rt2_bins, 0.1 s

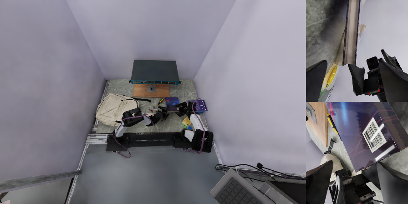R 262 -249 99, 64 32 -70, -64 -27 -71, 71. L 247 -175 75, 74 -60 -29, 35 -2 93, 84. Camera -180 12 975, 51 -3 -86, -2 -100 3

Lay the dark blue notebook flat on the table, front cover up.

0 128 128 128 128 128 128 51 134 122 126 128 128 128 9
